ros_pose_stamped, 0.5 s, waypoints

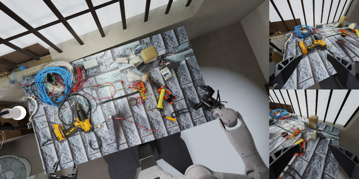R 364 -406 190, 76 32 -57, 41 -91 2, 89. L 252 419 189, 74 -29 -61, -38 -92 -2, 90. Camera 401 -48 1464, 8 -3 -100, -35 -94 0
right_pose: {position: {x: 0.3640, y: -0.4058, z: 0.1900}, orientation: {x: -0.866, y: -0.189, z: -0.455, w: 0.087}}
right_gripper: {position: 0.0892}
left_pose: {position: {x: 0.2525, y: 0.4194, z: 0.1886}, orientation: {x: 0.878, y: -0.178, z: 0.437, w: 0.078}}
left_gripper: {position: 0.0898}

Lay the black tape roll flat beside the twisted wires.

right_pose: {position: {x: 0.3791, y: -0.3350, z: 0.1652}, orientation: {x: -0.872, y: -0.284, z: -0.389, w: 0.085}}
right_gripper: {position: 0.0726}
